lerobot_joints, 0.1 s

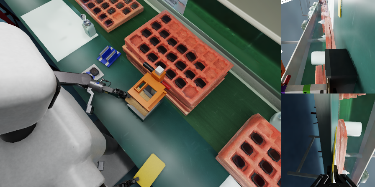R joints -69 -3 -2 -84 -74 8 -68, 49 -275 5, 93 -34 -15, 14 -6 99, 5. L joints 19 39 30 -91 86 -26 40, 269 44 70, 48 -88 1, 1 0 -100, 21. Camera 142 -195 851, 23 26 -94, 75 -66 0
{"right_j1.pos": -68.6, "right_j2.pos": -3.0, "right_j3.pos": -2.0, "right_j4.pos": -83.6, "right_j5.pos": -73.8, "right_j6.pos": 8.4, "right_j7.pos": -67.6, "right_grip.pos": 7, "left_j1.pos": 19.3, "left_j2.pos": 39.1, "left_j3.pos": 30.5, "left_j4.pos": -90.6, "left_j5.pos": 85.8, "left_j6.pos": -26.0, "left_j7.pos": 40.1, "left_grip.pos": 30}

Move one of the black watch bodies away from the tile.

{"right_j1.pos": -68.4, "right_j2.pos": -1.3, "right_j3.pos": -3.9, "right_j4.pos": -83.4, "right_j5.pos": -71.6, "right_j6.pos": 9.9, "right_j7.pos": -68.1, "right_grip.pos": 0, "left_j1.pos": 24.1, "left_j2.pos": 44.6, "left_j3.pos": 26.5, "left_j4.pos": -95.2, "left_j5.pos": 79.4, "left_j6.pos": -26.9, "left_j7.pos": 36.8, "left_grip.pos": 87}
